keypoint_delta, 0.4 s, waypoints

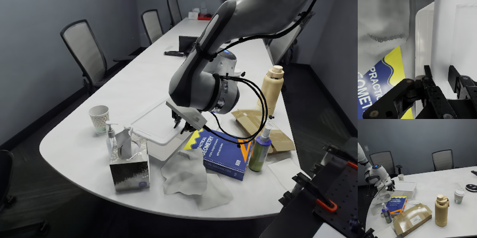R 14 487 630, -33 92 21, -77 -39 50, 28. Camera 606, 1 57 82, 100 -2 0

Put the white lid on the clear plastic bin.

R500500503477489516521511488
